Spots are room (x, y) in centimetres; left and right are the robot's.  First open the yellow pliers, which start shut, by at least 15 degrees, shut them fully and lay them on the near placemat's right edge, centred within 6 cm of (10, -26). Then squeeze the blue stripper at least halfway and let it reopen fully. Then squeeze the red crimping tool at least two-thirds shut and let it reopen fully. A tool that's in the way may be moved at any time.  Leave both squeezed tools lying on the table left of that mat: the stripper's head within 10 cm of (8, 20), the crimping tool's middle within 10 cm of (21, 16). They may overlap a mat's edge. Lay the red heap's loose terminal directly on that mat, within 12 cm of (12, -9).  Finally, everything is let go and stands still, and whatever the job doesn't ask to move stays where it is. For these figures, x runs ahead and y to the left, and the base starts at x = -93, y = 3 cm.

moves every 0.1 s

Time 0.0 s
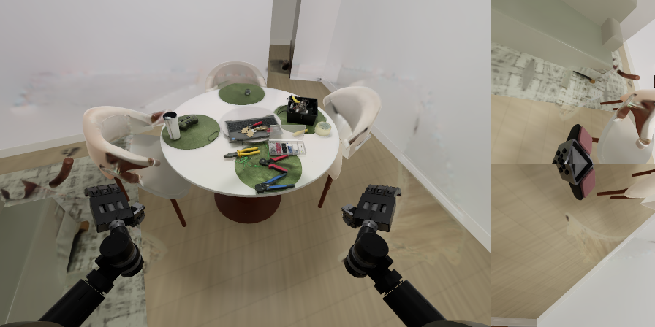C545 R622698376485565574599504516117e622651259 L379698374518564574598492482122e381651257 E500545

B505499506
B509498511
B514497514
B518496517
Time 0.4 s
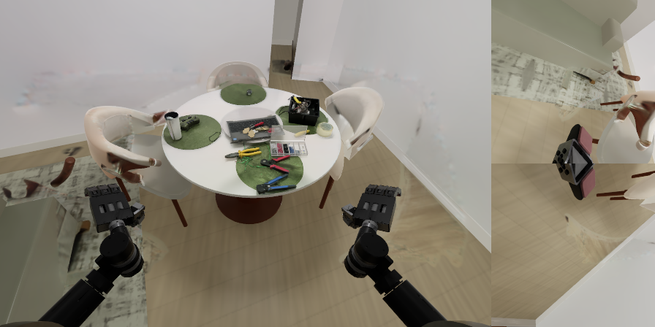C545 R621698377485565574599504517117e622651260 L378698374518564574598492483122e381651257 E500545

B520495519
B521494520
B521494521
B521494521
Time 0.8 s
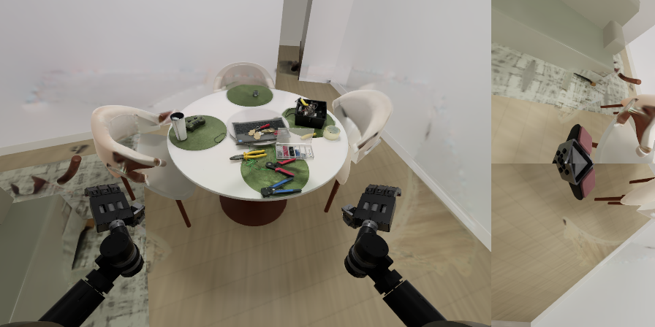C545 R618701374486565575599504515117e617654257 L376701376520564574598492481122e376653259 E500545

B521494521
B521494521
B521494521
B521494521
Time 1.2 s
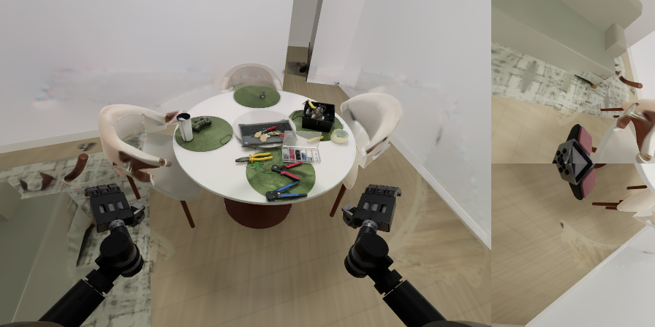C545 R621702374485565575599504516117e620654257 L378701374519564574598492482122e380654257 E500545

B521494521
B520494521
B520494521
B520494521
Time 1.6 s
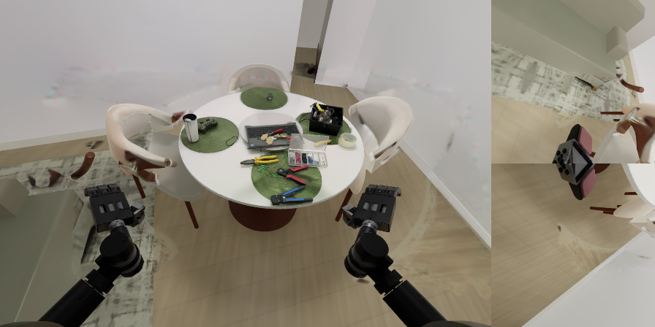C545 R621702377484565574598504517117e622655261 L379702373518564575598492483122e382655257 E500545

B521494521
B521494521
B521494521
B521494521
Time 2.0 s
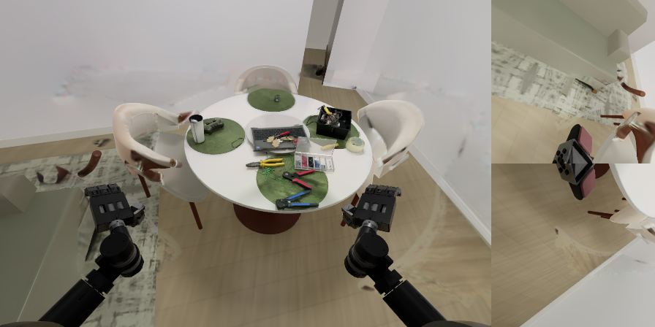C545 R620704374486565575599504515117e619656257 L378703375519564574598492481122e379656259 E500545

B520493522
B520493521
B520493522
B521494521
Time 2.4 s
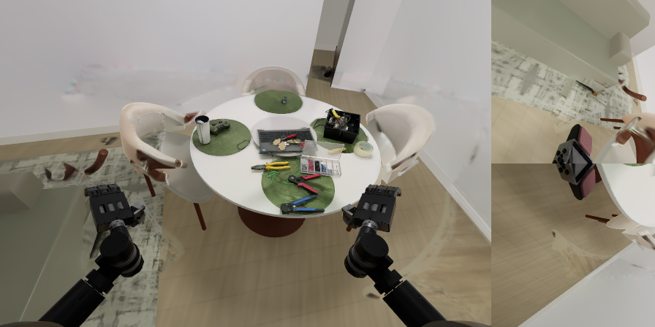C545 R622702375486565575599504515117e621654258 L379701376519564574598492481122e380654260 E500545

B521494521
B521494521
B521494521
B520494521
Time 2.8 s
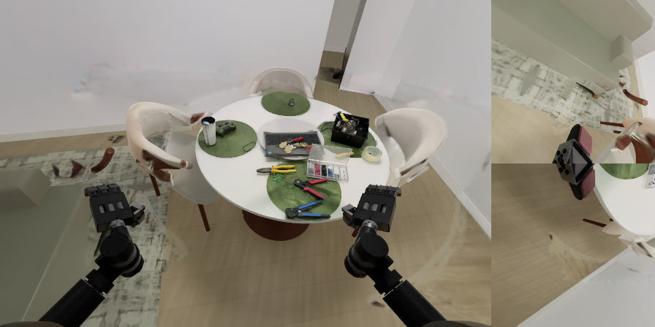C545 R620701372486565575599504515117e619653255 L378700373519564574598492481122e378653257 E500545

B520494521
B520494522
B520494521
B521494521
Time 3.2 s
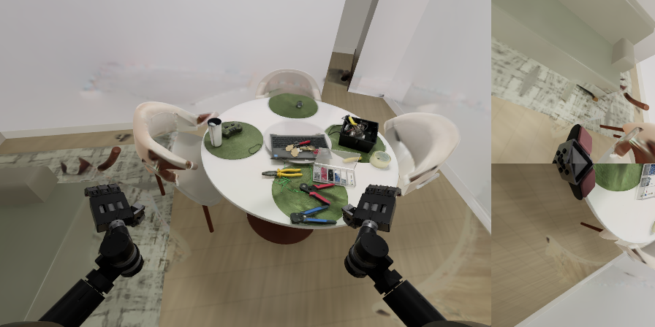C545 R621701374486565575599504515117e620653257 L378700375519564574598492481122e379653258 E500545

B521494521
B521494521
B521494522
B521494522
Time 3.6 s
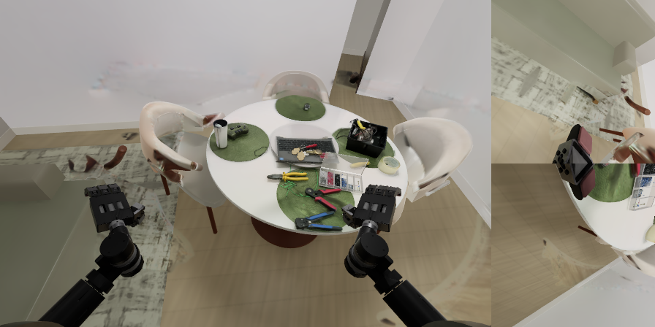C545 R623704374486565575599504515117e622656257 L381703375519564574598492481122e381656258 E500545

B520495522
B520495521
B520495521
B521496521
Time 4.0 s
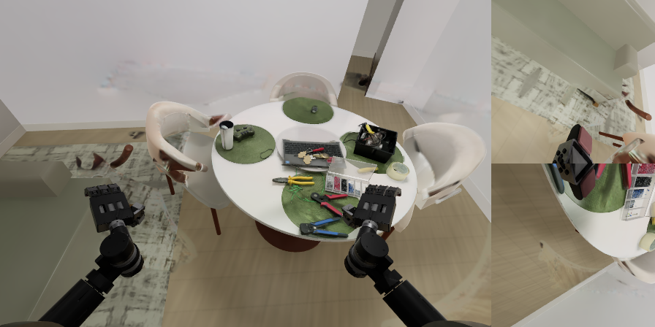C545 R620704373486565575599504515117e619657257 L377704374519564574598492481122e378656257 E500545

B521496521
B521496521
B521497521
B522497521
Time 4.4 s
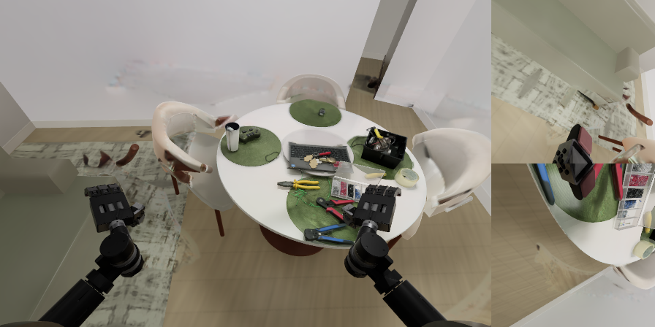C545 R620703375485565574599504516117e621655258 L378702372518564574598492482122e380655256 E500545

B522497521
B522497522
B522498521
B522498521
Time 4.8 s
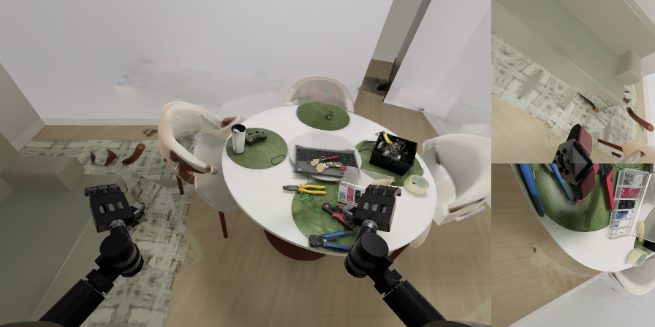C545 R621701375485565574599504516117e621653258 L378700373519564574598492482122e380653257 E500545

B521498521
B521498521
B521497521
B521497521
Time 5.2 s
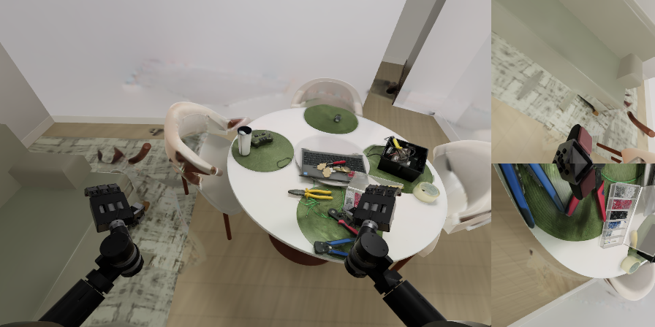C544 R615703379485565574599504516117e615655262 L373702377519564574598492482122e375655261 E500545

B522497521
B522497521
B522497521
B522498522
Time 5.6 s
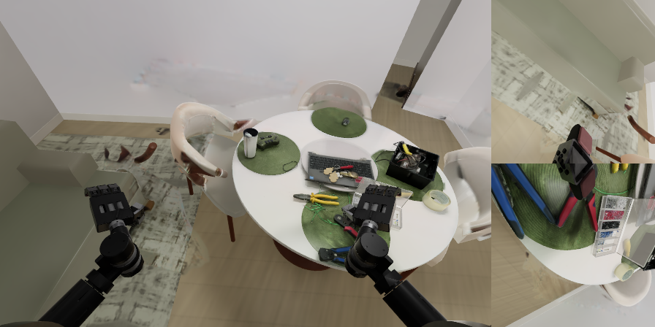C544 R622700382485565574598504517117e623653265 L379700378518564575598492483122e382652262 E500545

B522498522
B522498521
B522497521
B522497521
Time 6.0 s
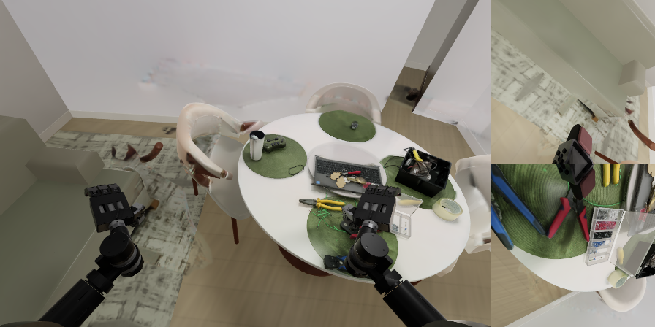C545 R617707375486565575599504515117e616659258 L374706376519564574598492481122e375659259 E500545

B522497521
B521497521
B521497521
B521497522
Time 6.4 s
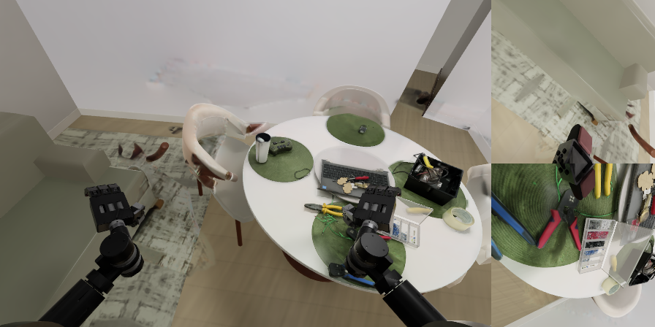C546 R621702374485565574599504516117e621654257 L378701372519564574598492482122e380654256 E500545

B522497521
B522497521
B522497521
B522497521
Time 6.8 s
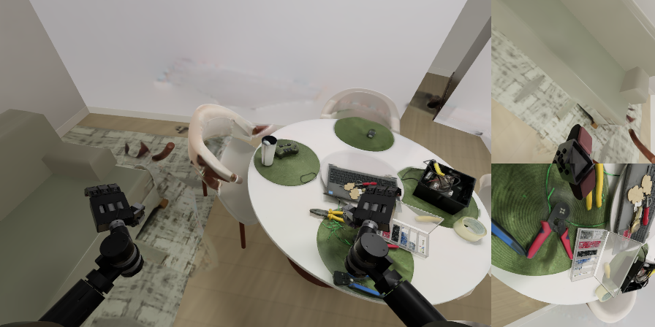C544 R623699381485565574599504516117e623651264 L381698380519564574598492482122e382651263 E500545

B522498521
B522498522
B522498521
B522497521
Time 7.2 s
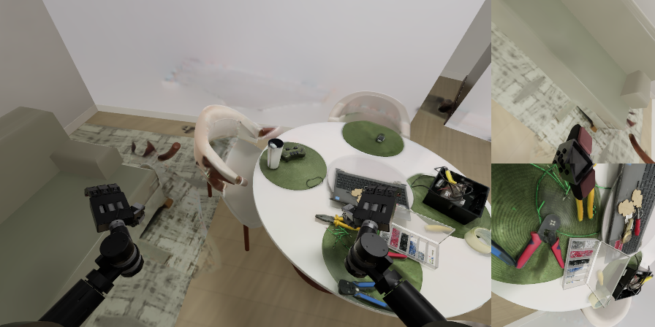C545 R616702374485565575599504516117e615654257 L373701373519564574598492482122e374654257 E500545

B522497521
B522497521
B522497521
B522497521
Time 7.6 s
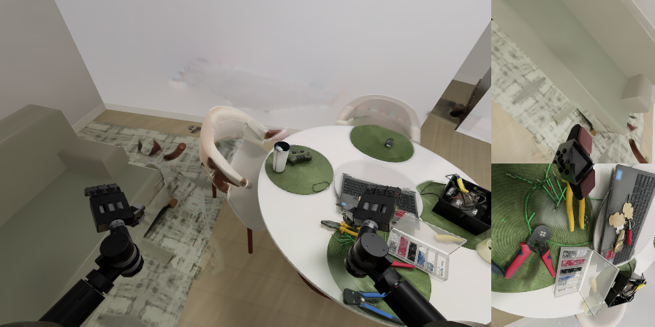C545 R621706373485565574598504517117e622659256 L378706370518564575598492483122e381659254 E500545

B522497522
B522497522
B522497522
B522497521
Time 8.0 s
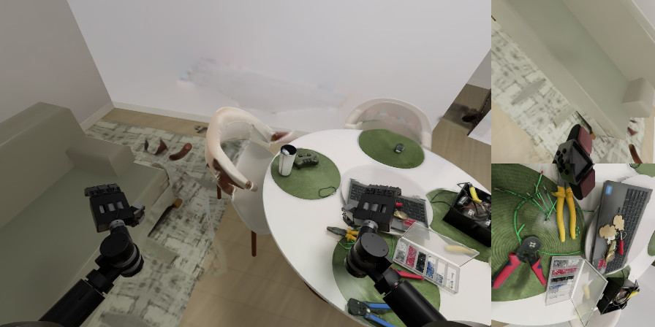C545 R622699377485565574599504516117e622652260 L380699375519564574598492482122e381652259 E500545

B522497521
B522497521
B521497521
B521497521
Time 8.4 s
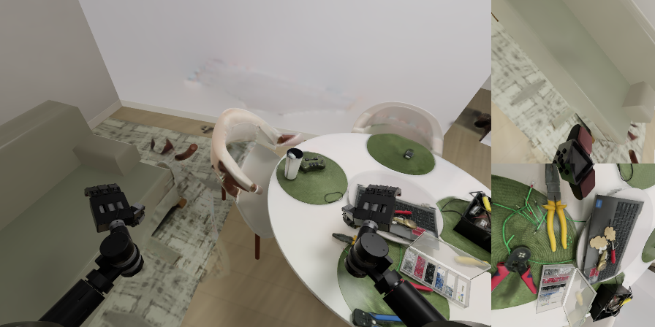C545 R621699376486565575599504515117e620652259 L378699376519564574598492481122e379652259 E500545

B521497521
B522497521
B522497521
B522497521
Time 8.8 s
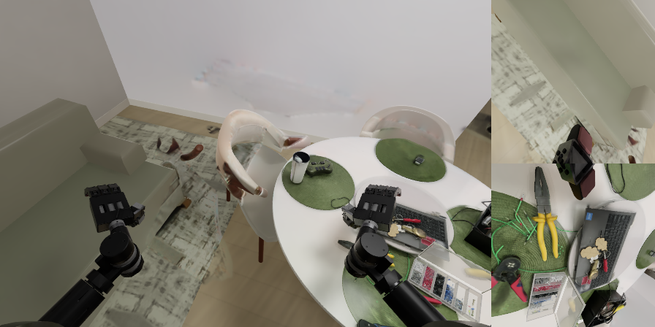C545 R622703374486565575599504515117e621655257 L380702375519564574598492481122e380655258 E500545

B522496521
B517497517
B512498512
B508499508
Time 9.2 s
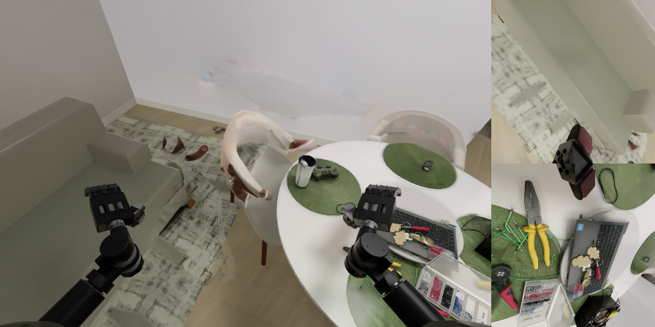C545 R617705375485565575599504516117e616658258 L374705374519564574598492482122e376657258 E500545

hold
hold
hold
hold
